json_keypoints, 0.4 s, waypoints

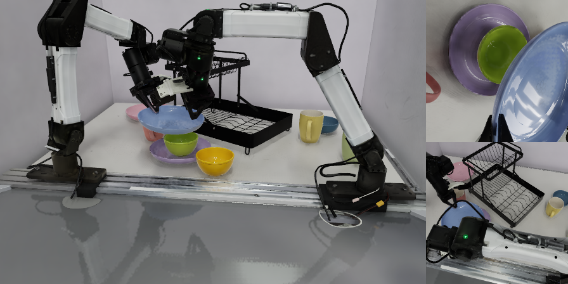R 60 56 205, 38 21 -90, -78 -45 -44, 36. L 236 207 150, -21 -40 -89, -64 -64 43, 6. Camera -853 -112 498, 92 11 -38, 12 -99 0
{"right": {"points": [14.9, 30.2, 313.4, 82.1, 68.5, 217.5, 38.9, 43.3, 193.3]}, "left": {"points": [260.8, 254.8, 257.0, 227.7, 198.6, 155.4, 244.1, 215.2, 144.2]}}

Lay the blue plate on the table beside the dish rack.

{"right": {"points": [15.9, 31.6, 311.7, 83.9, 69.2, 216.1, 40.7, 44.0, 191.7]}, "left": {"points": [259.2, 242.9, 252.3, 228.7, 181.9, 153.1, 241.2, 194.3, 143.6]}}
